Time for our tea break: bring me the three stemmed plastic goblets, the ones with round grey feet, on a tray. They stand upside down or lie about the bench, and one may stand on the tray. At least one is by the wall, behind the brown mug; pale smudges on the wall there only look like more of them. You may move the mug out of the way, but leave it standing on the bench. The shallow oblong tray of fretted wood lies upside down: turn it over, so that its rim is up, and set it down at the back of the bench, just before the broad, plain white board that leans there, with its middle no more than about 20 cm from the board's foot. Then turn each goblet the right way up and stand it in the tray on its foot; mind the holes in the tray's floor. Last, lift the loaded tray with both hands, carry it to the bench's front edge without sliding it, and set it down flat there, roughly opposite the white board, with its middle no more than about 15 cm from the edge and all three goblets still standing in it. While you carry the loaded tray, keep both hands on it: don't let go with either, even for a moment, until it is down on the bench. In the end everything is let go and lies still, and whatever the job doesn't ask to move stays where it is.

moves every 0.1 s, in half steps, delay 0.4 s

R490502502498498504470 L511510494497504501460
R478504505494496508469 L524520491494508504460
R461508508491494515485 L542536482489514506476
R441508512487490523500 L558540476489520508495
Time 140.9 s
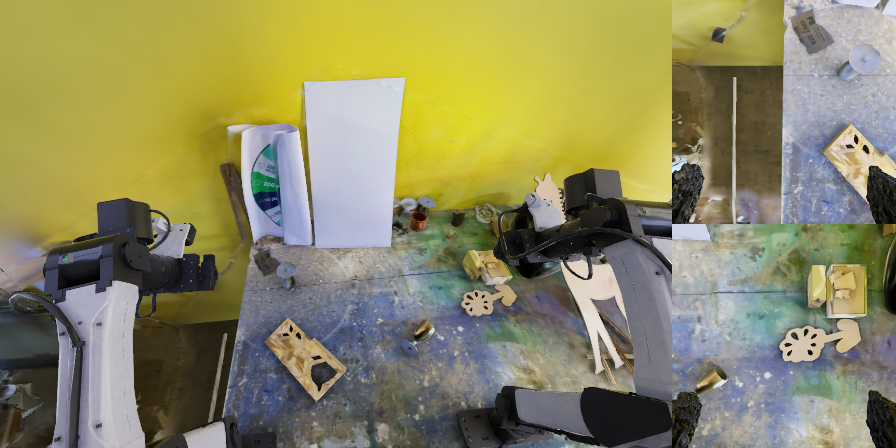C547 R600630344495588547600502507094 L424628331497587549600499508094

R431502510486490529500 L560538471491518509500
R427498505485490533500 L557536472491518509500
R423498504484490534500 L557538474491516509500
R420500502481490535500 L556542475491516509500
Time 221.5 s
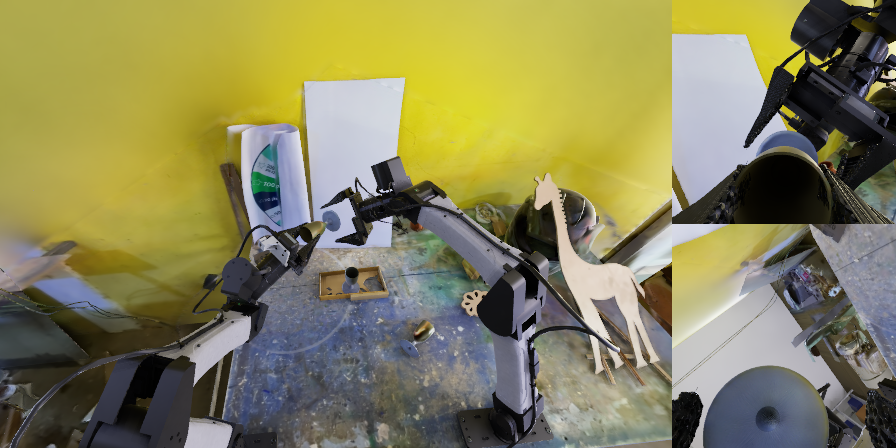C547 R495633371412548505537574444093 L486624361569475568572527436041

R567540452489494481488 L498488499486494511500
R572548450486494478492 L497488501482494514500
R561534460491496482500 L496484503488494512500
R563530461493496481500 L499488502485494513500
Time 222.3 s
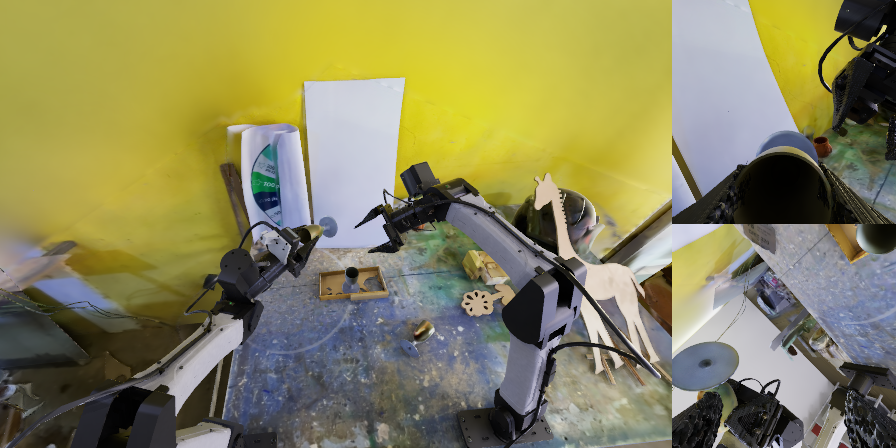C547 R516639363420560498547561436070 L484627362567491573573521435041

R568546459491496476500 L504494497480496515500
R577554454489496473500 L504492497477496516500
R564540464492498479500 L503486495485496513500
R564546464492496479500 L503496495484496515500
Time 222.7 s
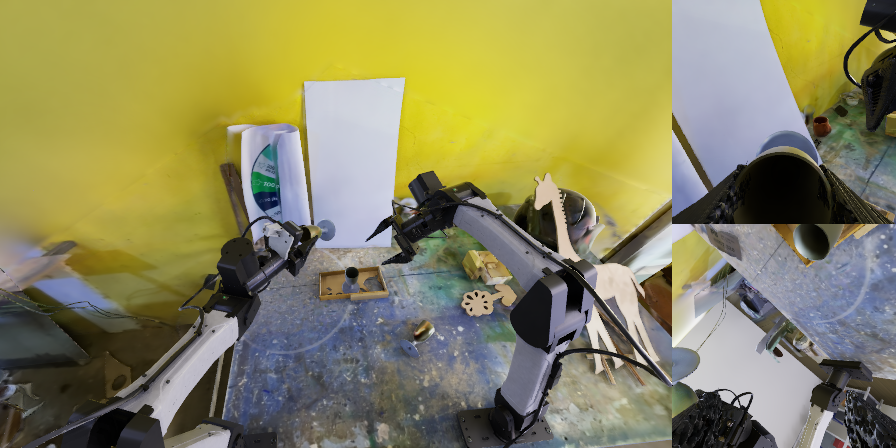C547 R524646358425566493552552433070 L484628362565505576574517435041

R563550461491496476500 L503504495482496516500
R571560458490496475500 L503508499479496517500
R559548464492496479500 L504502502485498513500
R561550465492496479500 L504524506482498514500
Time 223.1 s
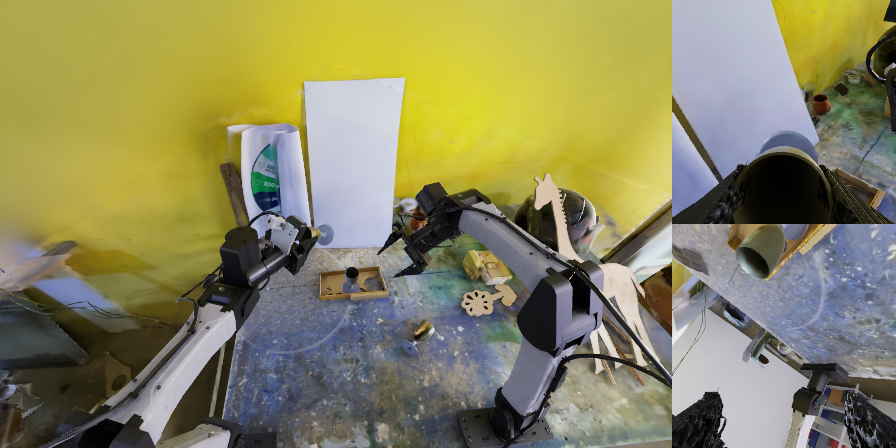C547 R532653353431572488557543430070 L484630363562519576576513436041

R562552463491496478500 L506548511478498514500
R568560459490496475500 L507560514473498516500
R557548467492496479500 L507544512481500513500
R557548467492496479500 L507538514483500512500
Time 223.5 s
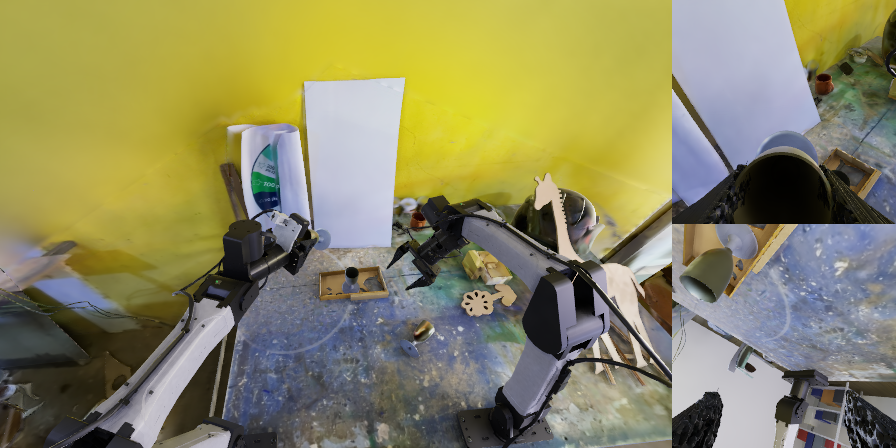C547 R539662348438576483561534428070 L483631362557531576577511437041

R560552466492494479500 L507540514483498512500
R569562462489494477500 L507548519480498515500
R557550472494494480500 L508540515483500512500
R557552472494494480500 L508544517481498513500
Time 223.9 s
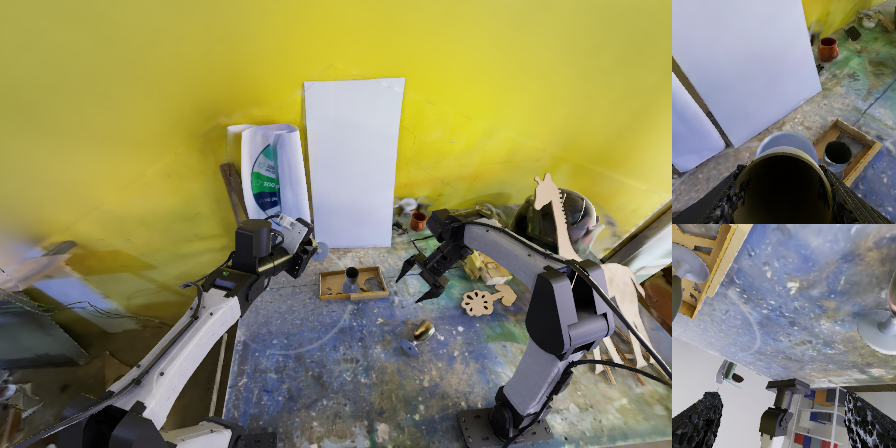C547 R546671344444580478563524426070 L482642363552546572578507438041

R560558471492494479500 L508548517481498513500
R567568465489494477500 L510556520478498514500
R560558471491494478500 L519568520473496516500
R551550475491494481500 L529574523471496515500
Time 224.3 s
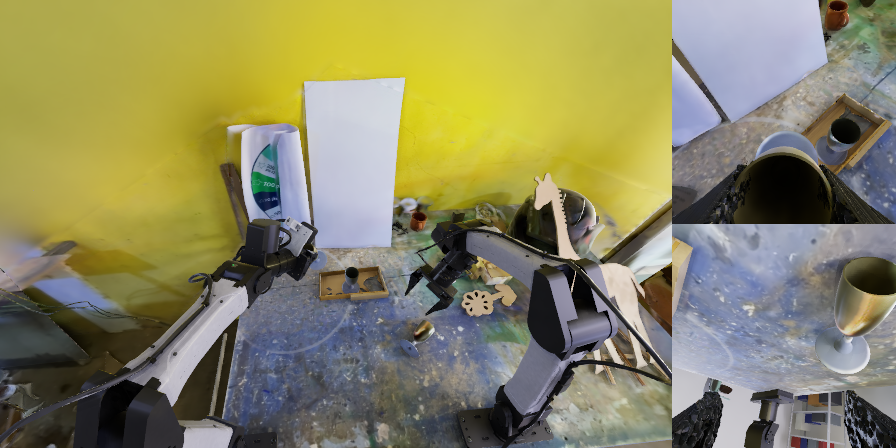C547 R553679339451583473565514425070 L481651364547558567580505440041

R541540479492494483500 L535564521474496514500
R534532483491494487500 L539558521475494510500
R526524486492496489500 L538548518481494509500
R522518486491496491500 L538538518484494506500
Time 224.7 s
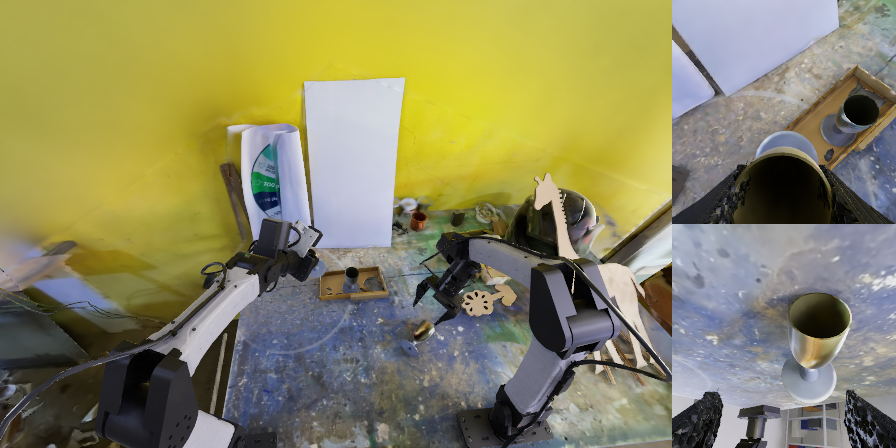C547 R559687335457585470566507425070 L482661366540570559581504441041

R520516485491496491500 L535534514487494505500
R521516483491496491500 L531528514488494503500
R521516483491496491500 L525522512491496500500
R517514483490496493500 L522520510491496500500
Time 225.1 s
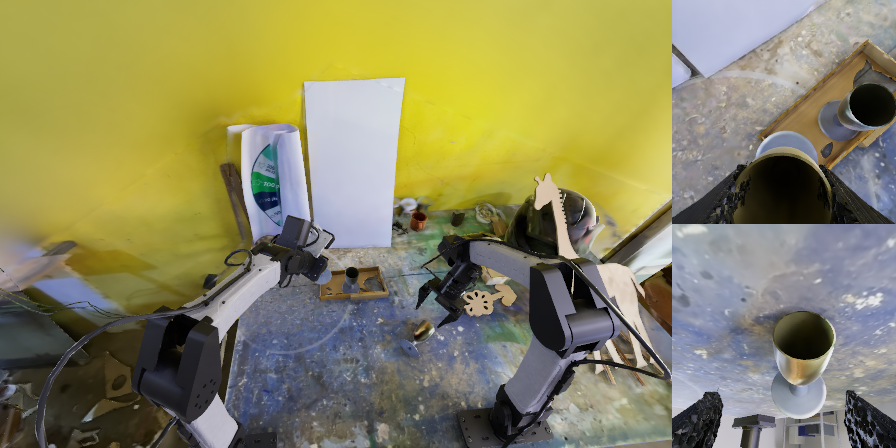C547 R561689335460586470567506426070 L487671369533580550581503441041

R511508485491498496500 L522518510493498501500
R506502487493498497500 L524516511493498501500
R503496488 L524518509493498501500
R502496490 L524518509491498500500
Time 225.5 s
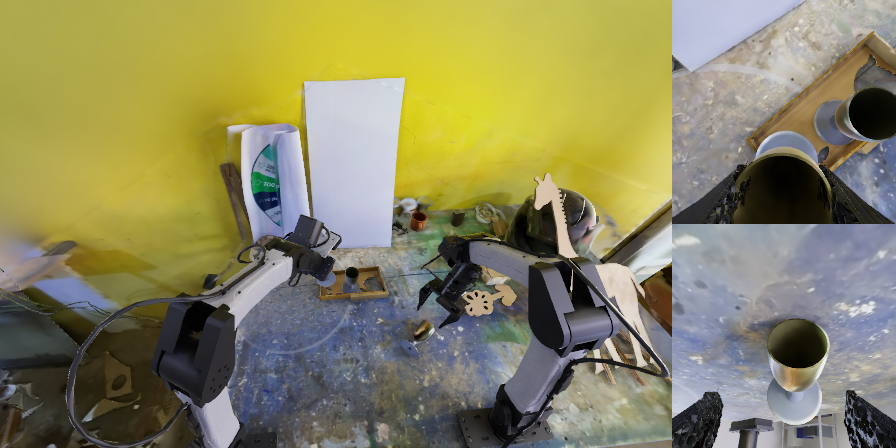C547 R563691334462587469568504426070 L490675370530583546582502443041

R499496493 L521516508494498499500
R500498496 L517512506
L514510504
L514508504
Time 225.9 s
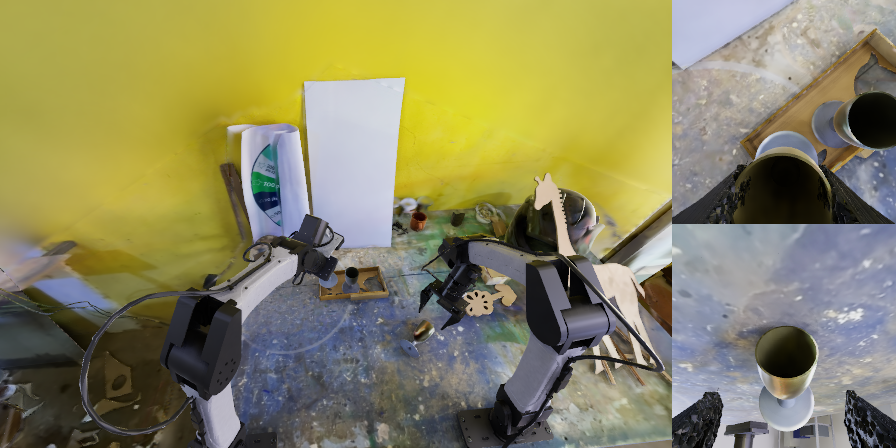C547 R564692333464587467568501427070 L492677371529585544582502443041

L514508504
L512506503
L508502502
L504500502
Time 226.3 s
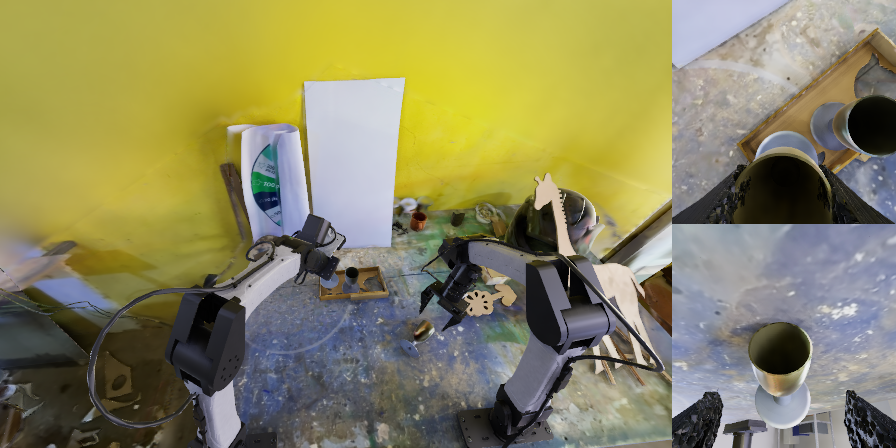C547 R564692333464587466568500427070 L493678371528585544583501444041

hold
hold
hold
hold
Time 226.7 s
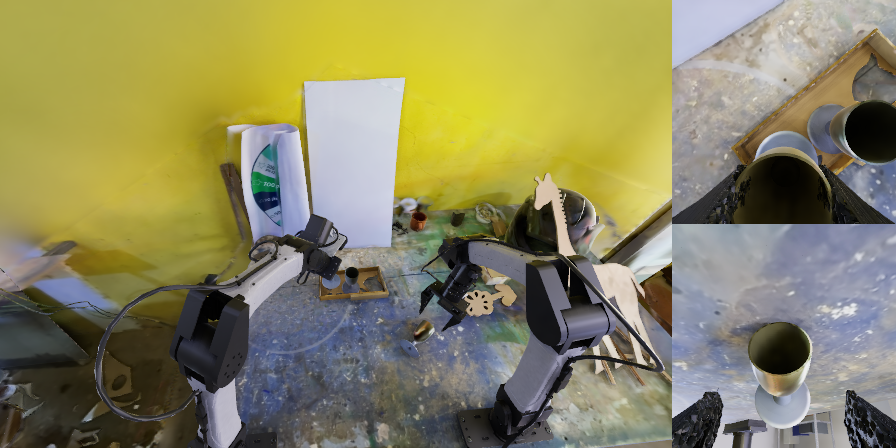C547 R564692333464587465568500427070 L494679371528586543583500444041

L502504501
L502506501
L504510502
L505516504
L505516504
L504514506
L504508506
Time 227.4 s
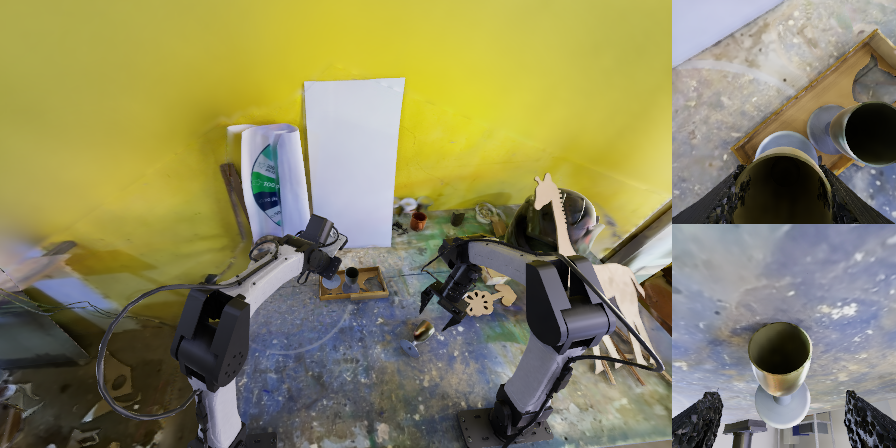C547 R564692333464587465568500427070 L494680372528586542583500444041

L504504506
L504504506
L502504505
L500506504
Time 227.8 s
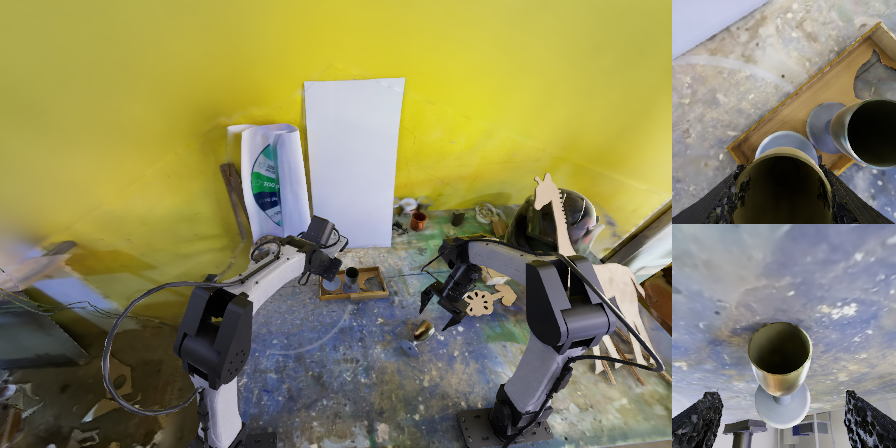C547 R564692333464587465568500427070 L495682371528587541583500444041

L500508500
L499512497
L497512496
L498518499
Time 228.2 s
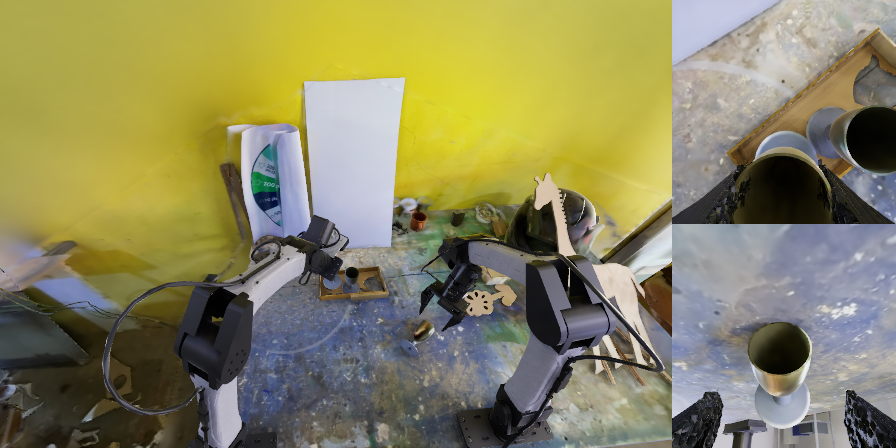C547 R564692333464587465568500427070 L495681372529586543583500444041

L497522501
L497522501
L496520503
L495518506
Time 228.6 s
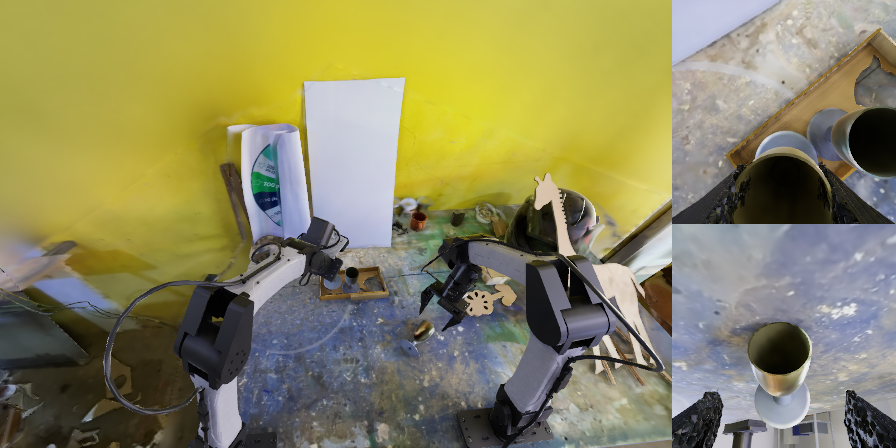C547 R564692332464587465568500427070 L495682372529586543583500444041

L493516510
L489516508
L489514508
L491508505
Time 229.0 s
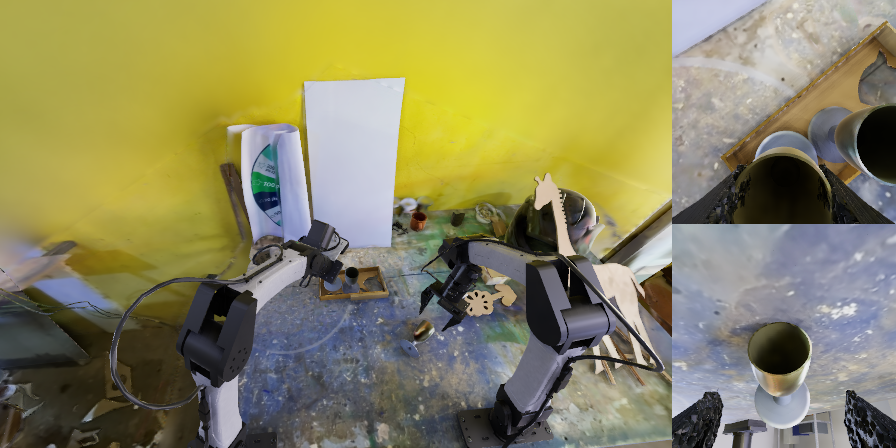C547 R564692332464587465568500427070 L495685372529586543583500444041

L492506503
L492504503
L492502503
L490504502
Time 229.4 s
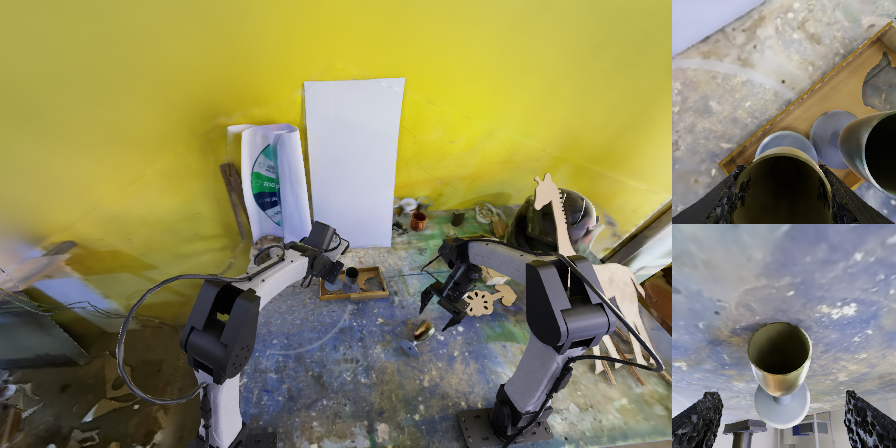C547 R564692332464587465568500427070 L496687373529586543583500444041

L491504500
L493502501
L496502500
hold
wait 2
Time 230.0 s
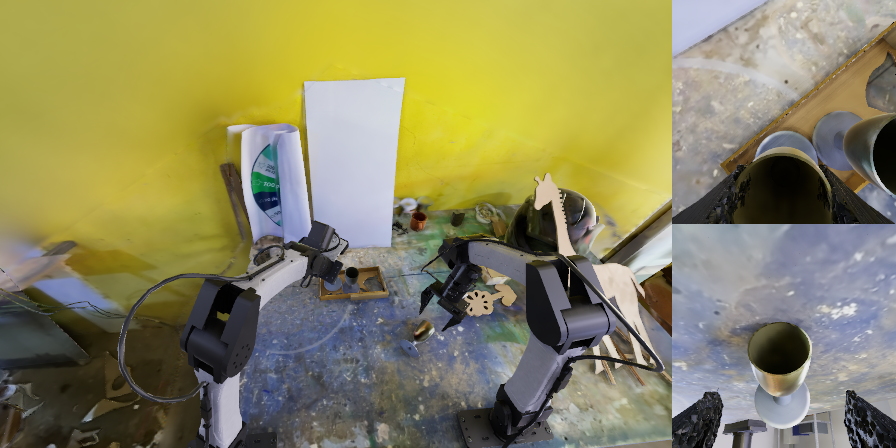C547 R564692332464587465568500427070 L495687374528586543583500445041

hold
R496504498
R493510497
R486526491
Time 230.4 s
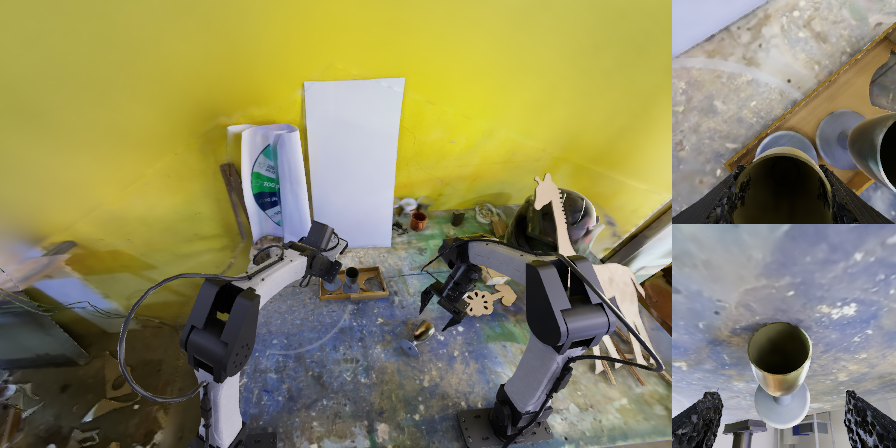C547 R564692332464587465568500427070 L495687374528586543583501444041

R480538491
R474546490 L501504498
R468548492 L501508498
R470542499 L501508498498500499515
R476534504 L501506498500500500516
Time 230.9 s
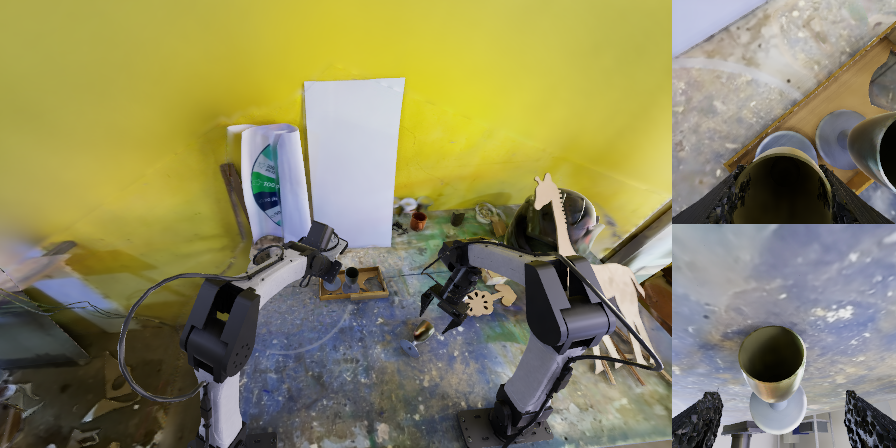C547 R564694331464586464568498427070 L495687374529586543583501444041

R483522508 L500502500500500500510
R486514507
R489510504 L499492497
R490510502 L496484494
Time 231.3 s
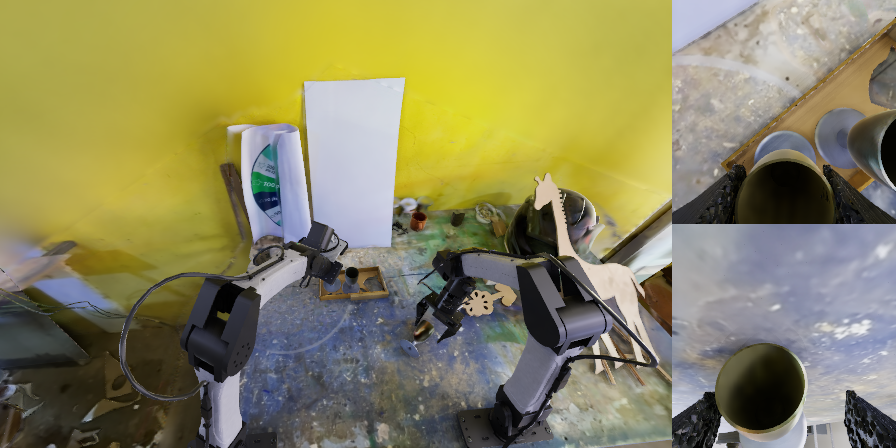C547 R562700328464586465569499427070 L495688374529586542583500444050

R491508500 L491462487
R492508498 L484440477
R492508498 L482416472
R494504499 L482392472
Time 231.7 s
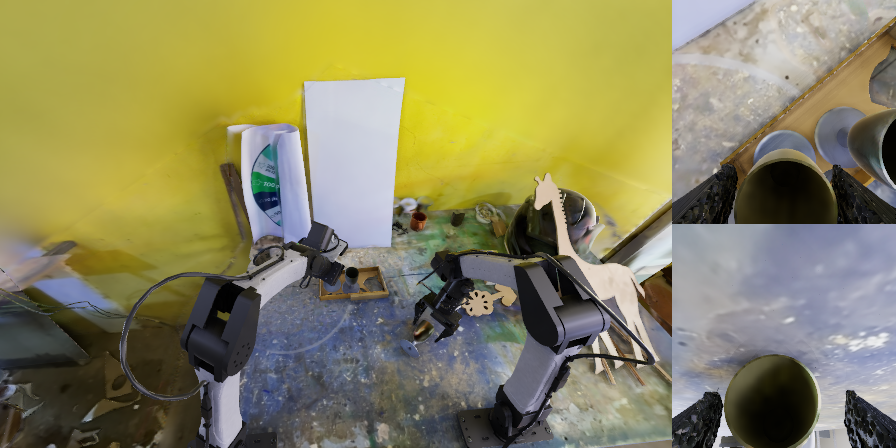C547 R561701329464587467568500427070 L495688374529586542583500444056

L488394479506500496500
L493404488508500497500
R500500500500498500494 L494426493505500498500
R500500500500498500494 L496442494
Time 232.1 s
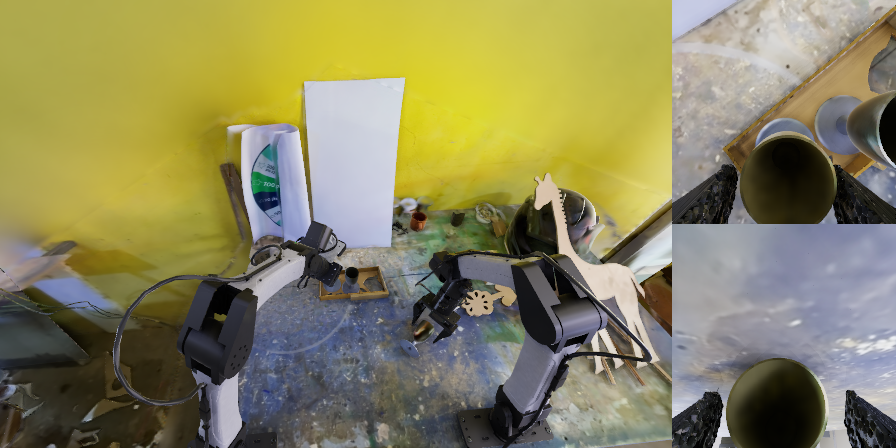C547 R560702329464587466568500427070 L493686371527588540583499444056

R500500500500498500488 L497448496505500498500
R500500500500498500488 L499450497508500497500
R502498501500498500488 L500450500508500497500
R502498501500498500488 L501452503508500497500
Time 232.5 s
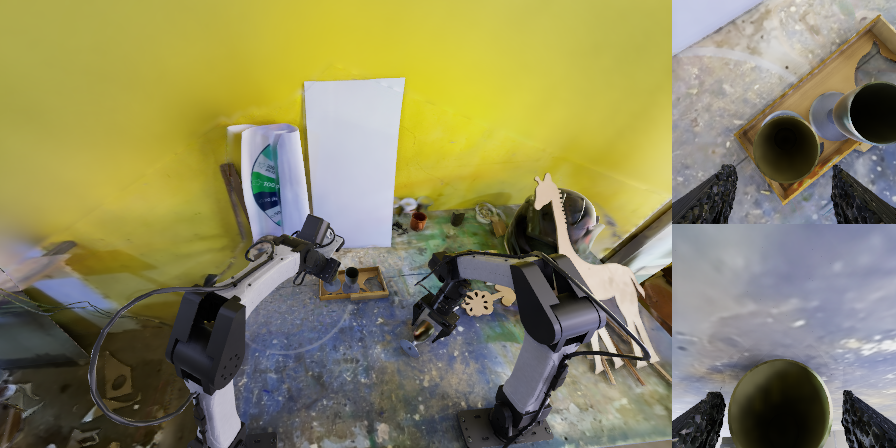C547 R560702329463587466568500427066 L492679369528587540583499444056

R502498501500498500488 L501462503508500497500
R502498501500500500488 L500484500
R502498501500500500488
R502498501500500500488 L499510497
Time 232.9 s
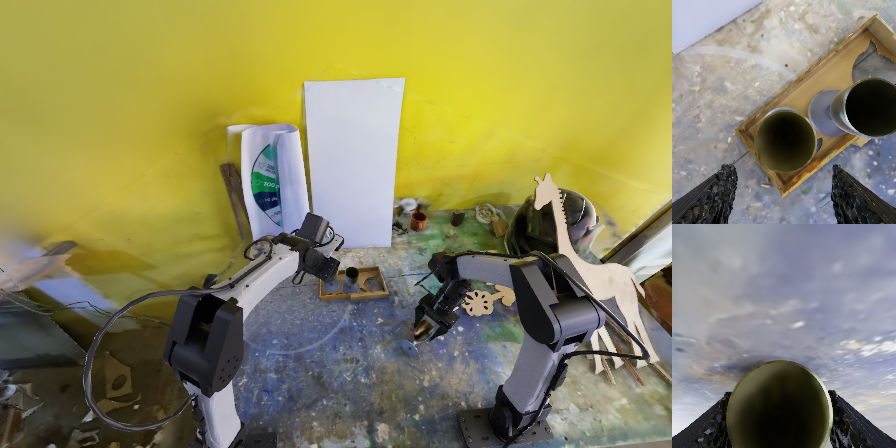C547 R560702329464587466568500427048 L492676369528587540583499444056

R502498501500500500494 L499512497
R502498501500500500494 L499512497
R500488500500500500494 L488512497
R500476500500500500504 L479512497
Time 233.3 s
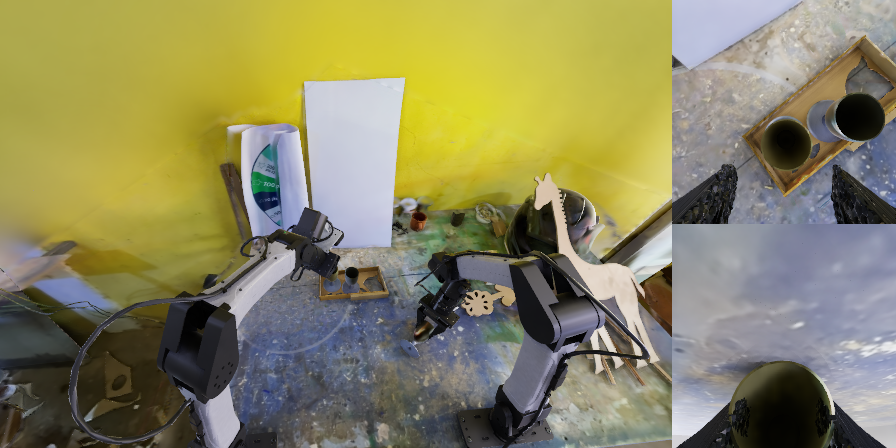C547 R560702329464587466568499427039 L492671369529585543583500444056

R501450503502498501500 L461512495
R500426504504498500500 L449506491
R498414510516492499500 L452498493
R499412513527488495500 L463494494
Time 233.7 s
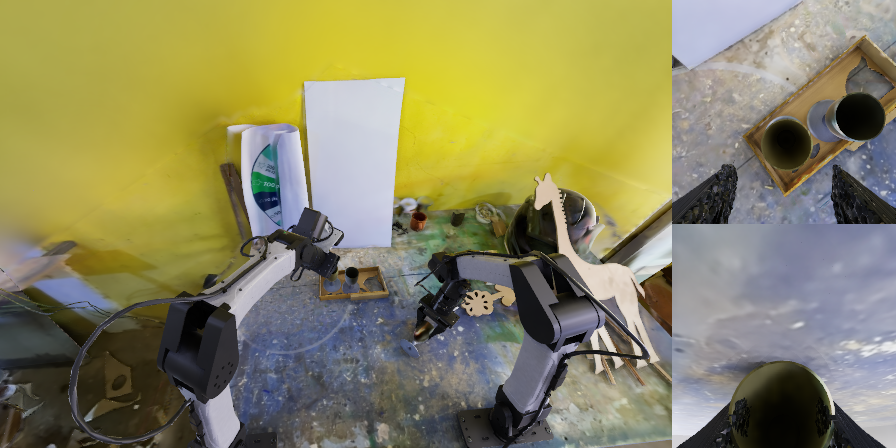C547 R560702328464586465568499427039 L491672369529585543583500444056

R499422515537480491500 L483496494
R500436520544476487500 L497502492
R502444528548474487500 L503504495
R503446537551474486500 L503502495
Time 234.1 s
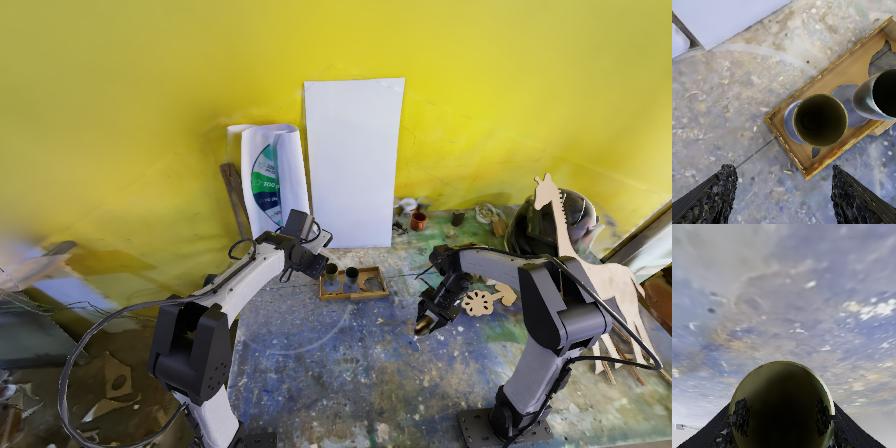C547 R559694330463587468569502428039 L483673369527586543584501446056

R503444546557474487500 L503502495
R500442553561474487500 L502502496
R497440558565474489500
R496438565567474489500 L504496502
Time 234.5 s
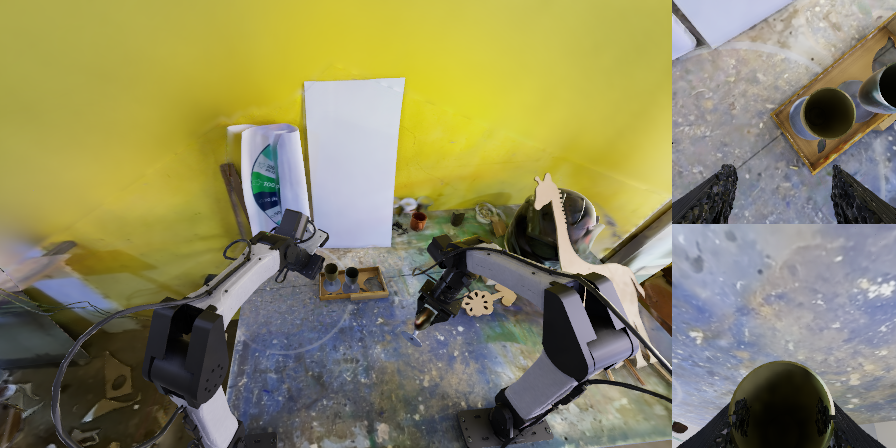C547 R557686332469593479577512437039 L481673369528586543583501445056

R495436568569474490500 L503496504
R494434570570474491500 L503496504
R491432571572474492500 L501498503
R491432571572474492500 L501498503
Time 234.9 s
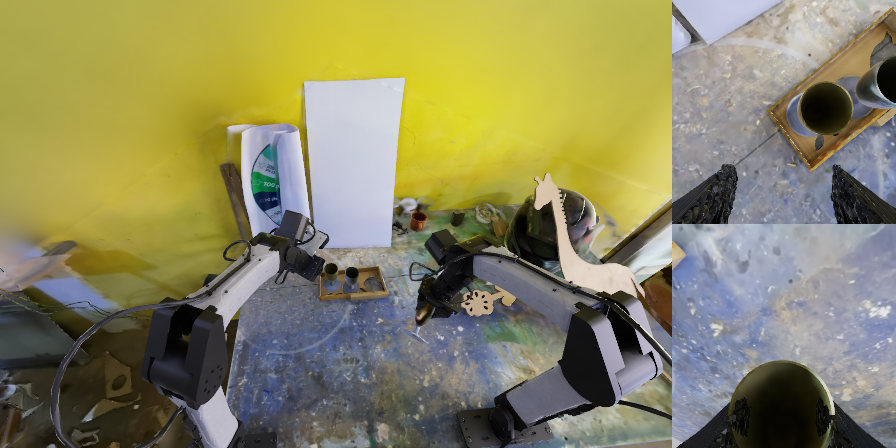C547 R557680334476597495586519452039 L481673368528586542583500444056

R486440573570474491500
R481448573570474491500
R471454577570476491500
R464452581573476495500
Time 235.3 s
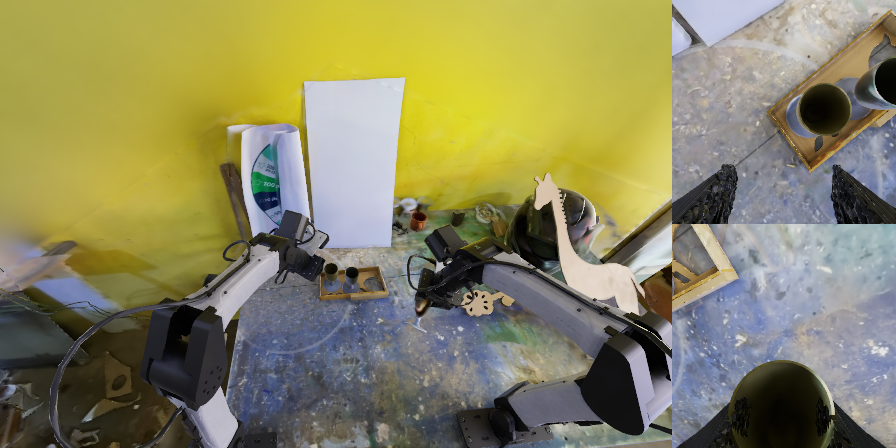C547 R555673339478596516592526471039 L482673368529586542583500444056

R457446586575476495500
R456438590579478497500
R453432591580478500500
R453428591581478501500
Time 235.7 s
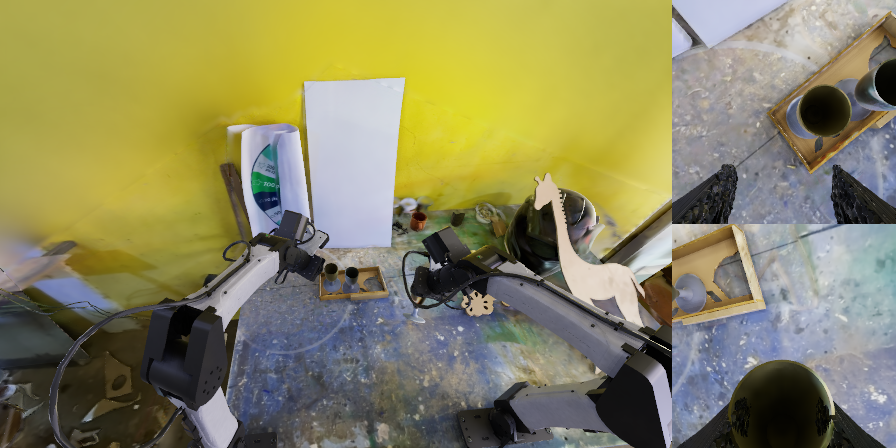C547 R553671344479592534596525491039 L482673368529586542583500444056

R453422591581478502500
R451416590581478502500
R448416588581478502500
R445422585581478502500
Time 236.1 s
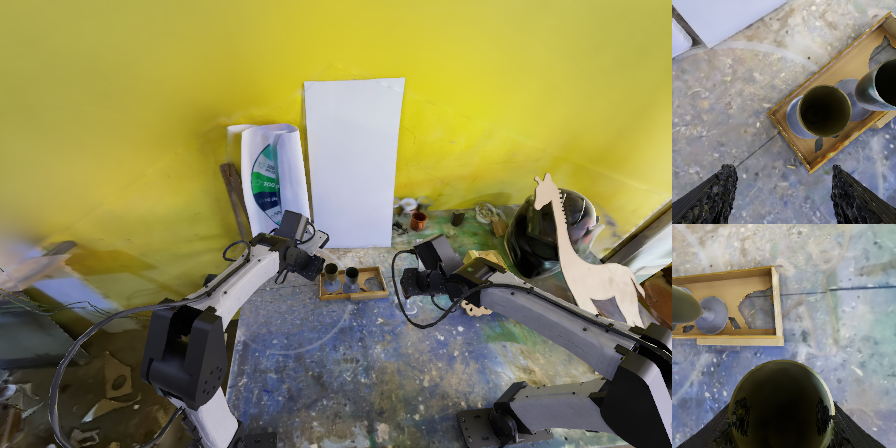C547 R547671351476583551597520512039 L482673368529586542583500444056

R440454580572482503500
R436476576564486506500
R449470562553492509500
R455468554545496512500
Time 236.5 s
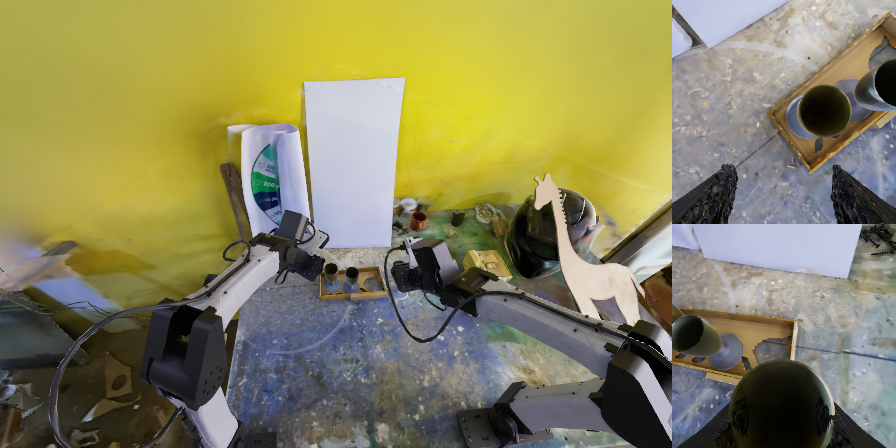C547 R541668360469568567594512531039 L482673368529586542583500444056

R461460550542500515500
R461468546539502516500
R466476539533504513500
R473472534531506514500
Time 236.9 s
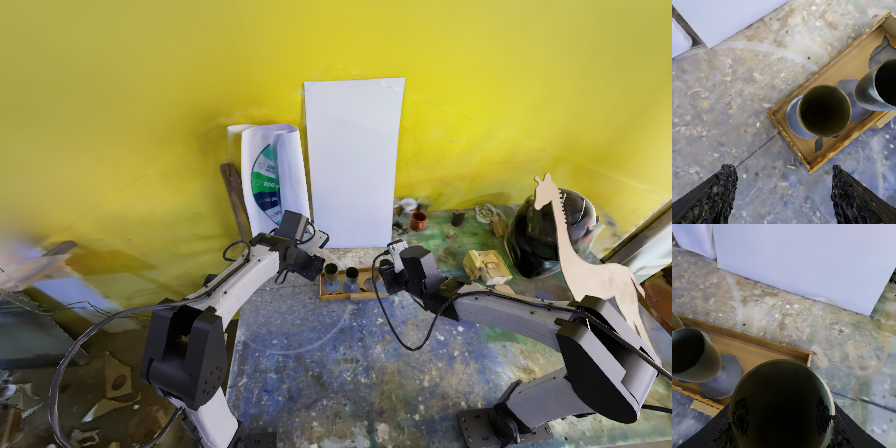C547 R534675366464559573591503542039 L482673368529586542583500444056

R478460532531506514500
R481456531528506515500
R485458528526506515500
R485462526524506514500
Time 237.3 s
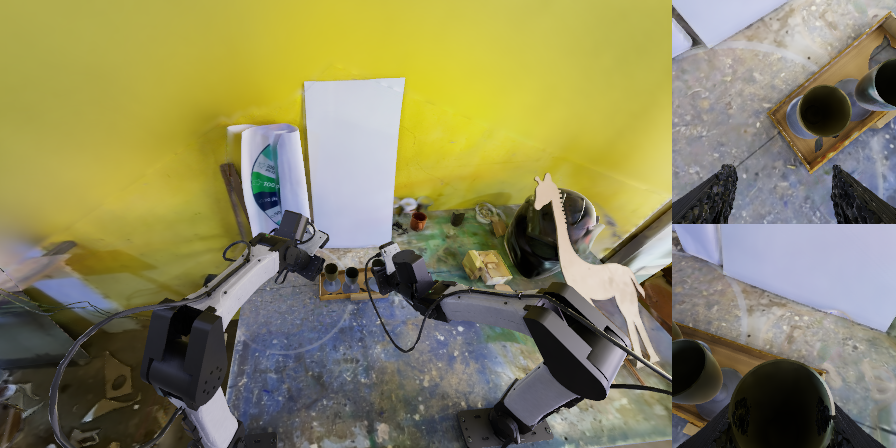C547 R529680369462555575589501545039 L482673368529586542583500444056

R484464525525506512500
R484464525525506512500
R484460524524506514500
R489456524524506514500
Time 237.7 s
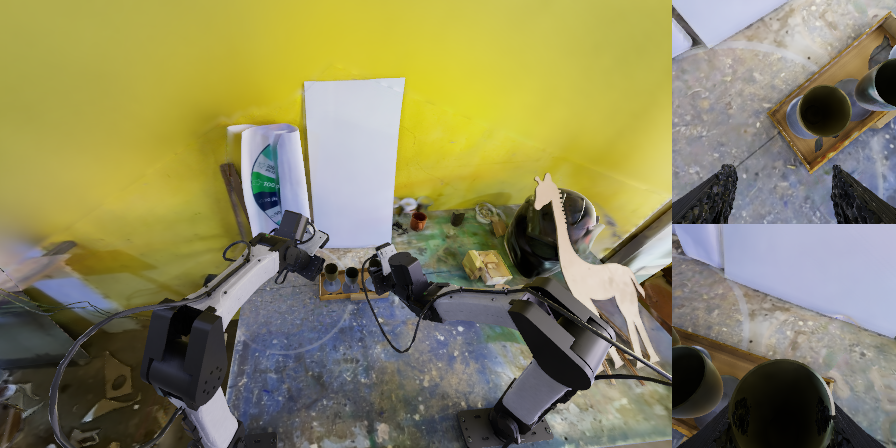C547 R527682371462552576589500545039 L482673368529586542583500444056

R492456521523506513500
R493456519521506512500
R493454519521506512500
R493452519521506512500
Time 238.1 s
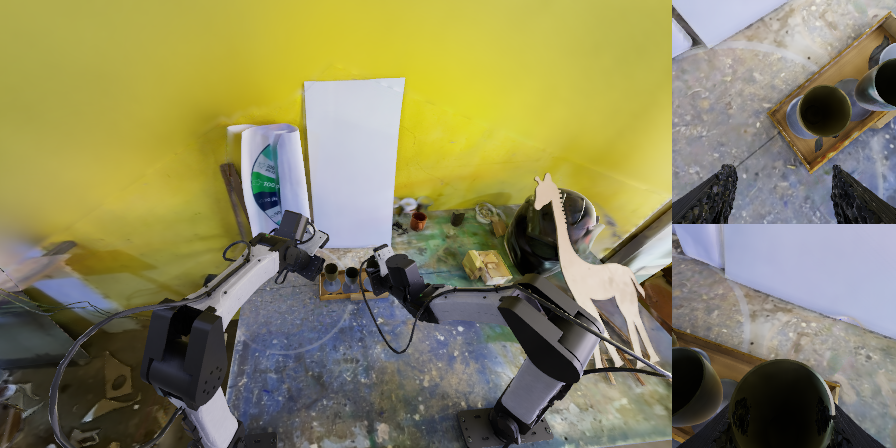C547 R526684372461551577589500545039 L482673368529586542583500444056

R494456517519504511500
R495460515517504510500
R494466513514502509500
R493472510512500508500
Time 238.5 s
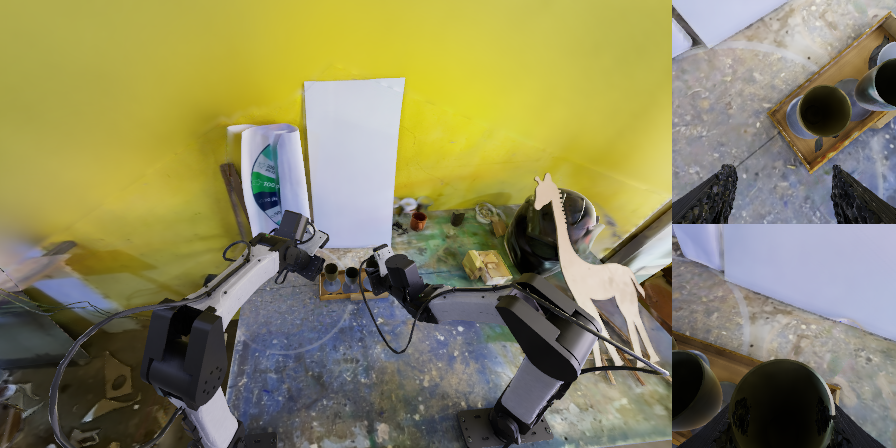C547 R525683372462550578590500544039 L482673368529586542583500444056

R495480506508500506500
R496488503505500504500
R498494499
hold
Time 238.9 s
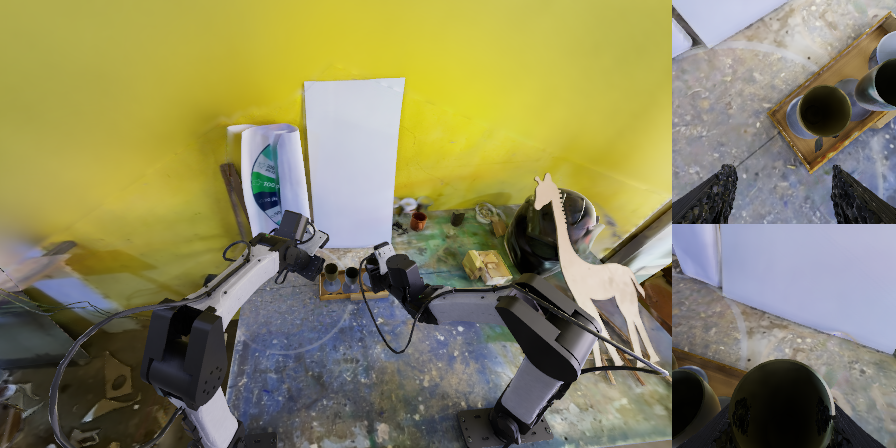C547 R525680374462545581590499543039 L482673368529586542583500444056

hold
hold
hold
R500504500
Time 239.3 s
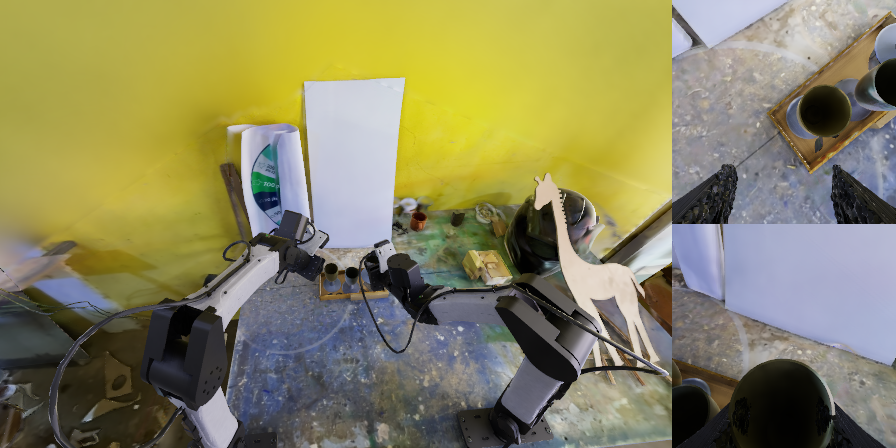C547 R524678374461541582590500543039 L482673368529586542583500444056

R500506500
R500514500
R499522502
R499524502
R499526502
R499520502
R499514502
R499512502
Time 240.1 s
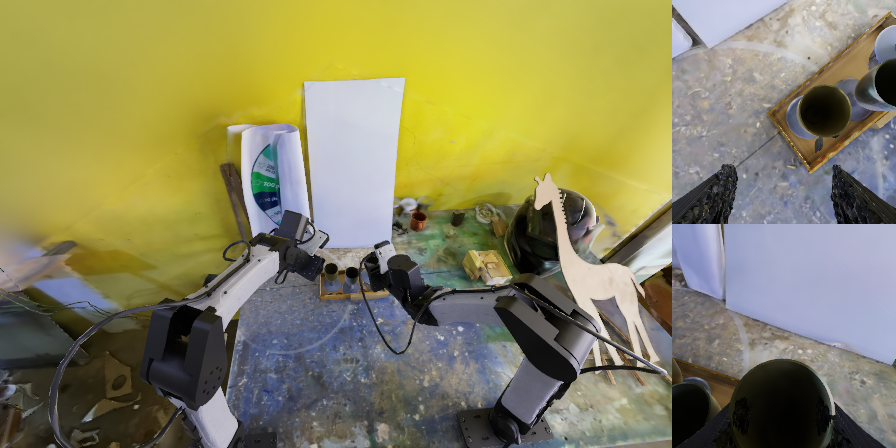C547 R524679374461541583590500543039 L482673368529586542583500444056

R499514502
R500514500
R500516500
R500518500
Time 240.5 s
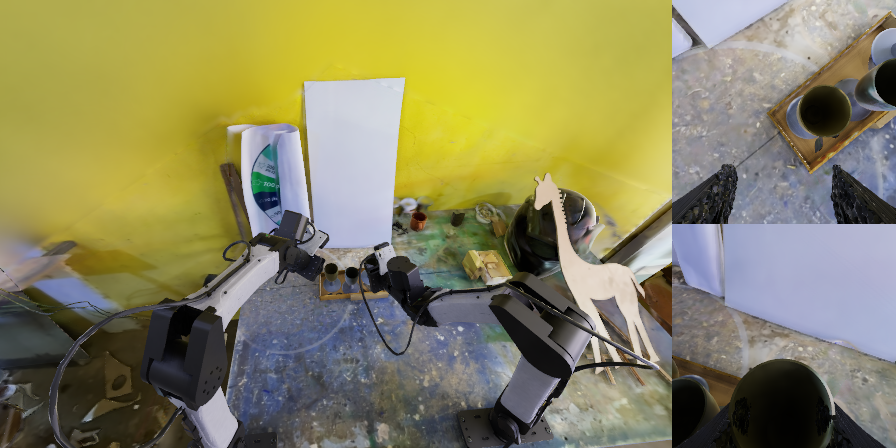C547 R524680374461540583590500543039 L482673368529586542583500444056

R500516500
R499518502
R497518501
R496516503
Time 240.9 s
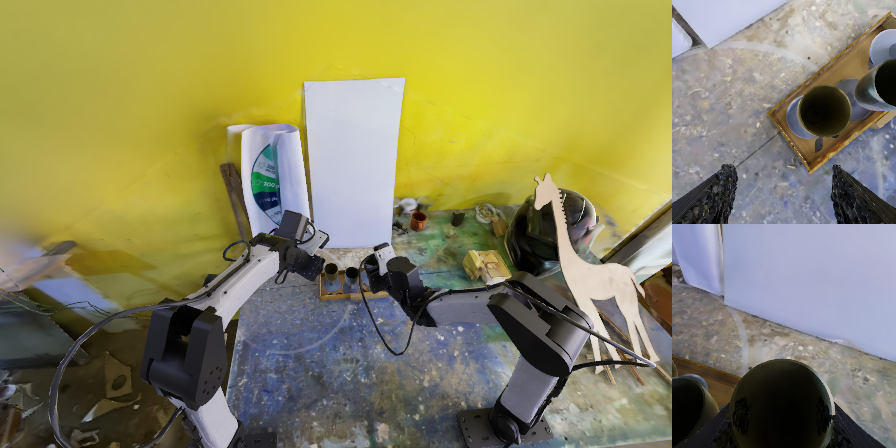C547 R524681374461541583590500543039 L482673368529586542583500444056

R496512505
R494508508
R493508510
R490506511
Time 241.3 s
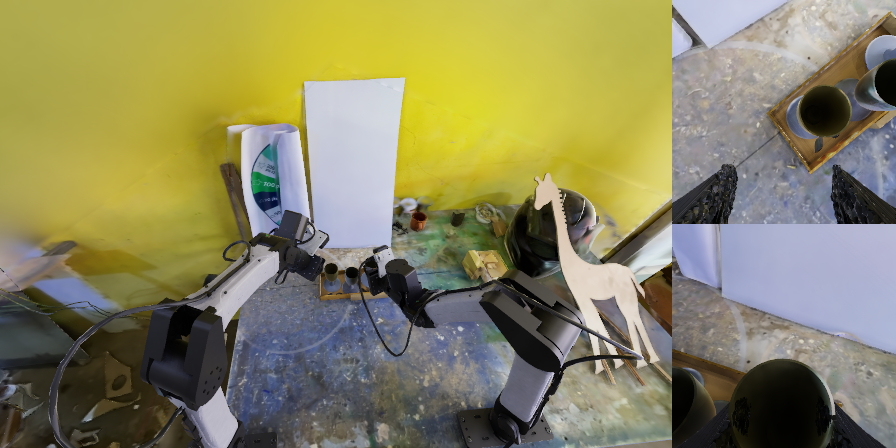C547 R524685374461542582590500543039 L482673368529586542583500444056

R490500513
R490492513
R490492511
R491492509
